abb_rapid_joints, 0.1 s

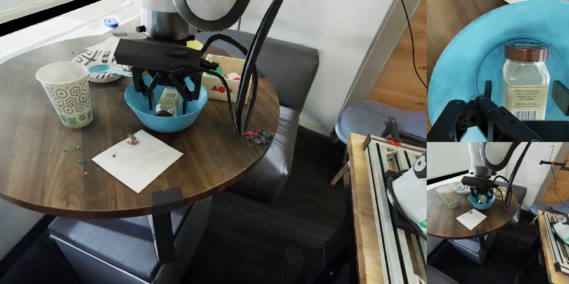R joints -4 20 12 -115 -6 135 88, 599 83 28, 0 0 -100, 97 25 0, 71. Camera 366 515 372, 20 -72 -67, -93 -34 9
MoveAbsJ [-3.6,19.6,11.9,-115.1,-6.2,135.0,87.5], vmax, fine, tool0;
g_MoveTo 70.8;

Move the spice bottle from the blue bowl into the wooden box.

MoveAbsJ [-3.7,19.3,11.9,-115.3,-6.2,135.0,87.5], vmax, fine, tool0;
g_MoveTo 70.7;
